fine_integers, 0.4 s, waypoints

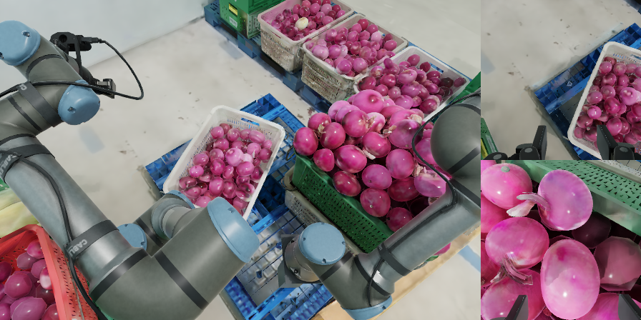R 337 -813 719, -6 64 -77, -45 -70 -55, 82. L 376 338 910, 46 -1 -89, 0 -100 1, 50. Camera -184 -49 1496, 50 0 -87, -1 -100 -1
33741,-81305,71885,-24038,5400,2807,8162,37593,33756,91041,30397,97,7488,5022

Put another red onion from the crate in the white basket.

33608,-77709,67425,-24236,4363,2448,8183,37596,33747,91045,30390,106,7496,4989
